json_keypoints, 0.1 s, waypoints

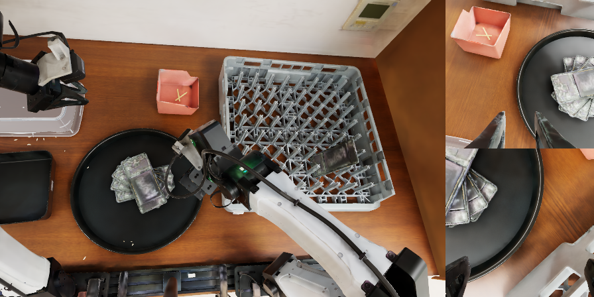R 267 -62 141, 39 21 -89, 74 -64 18, 92. L 385 206 241, 19 -63 -75, -97 -25 -3, 24. Camera 48 -12 760, 39 -15 -91, -3 -99 15
{"right": {"points": [219.6, -87.5, 248.2, 225.4, -26.2, 131.0, 308.5, -98.2, 150.7]}, "left": {"points": [361.9, 282.3, 330.6, 363.3, 200.5, 240.0, 406.3, 211.7, 241.4]}}

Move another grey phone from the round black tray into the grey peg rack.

{"right": {"points": [195.9, -33.3, 214.7, 223.7, 44.1, 111.1, 290.1, -44.8, 122.5]}, "left": {"points": [361.4, 282.3, 329.9, 363.0, 200.3, 239.5, 406.1, 211.7, 240.9]}}
